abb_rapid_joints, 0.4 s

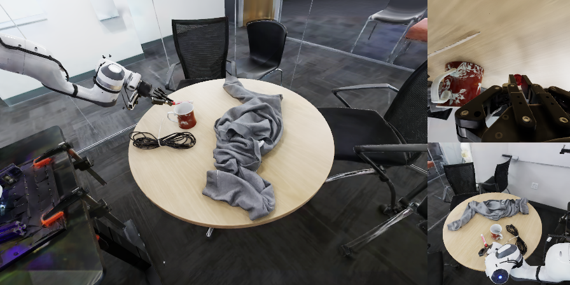R joints 75 99 -52 -72 11 148 99, 648 300 55, 58 -50 -65, 64 77 -3, 16. Camera 341 -503 595, 39 57 -73, 77 -63 -9
MoveAbsJ [74.6,98.7,-51.9,-72.2,10.9,147.7,99.4], vmax, fine, tool0;
g_MoveTo 16.4;

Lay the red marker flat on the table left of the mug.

MoveAbsJ [64.8,100.4,-45.9,-59.0,-6.1,144.4,110.7], vmax, fine, tool0;
g_MoveTo 0.0;
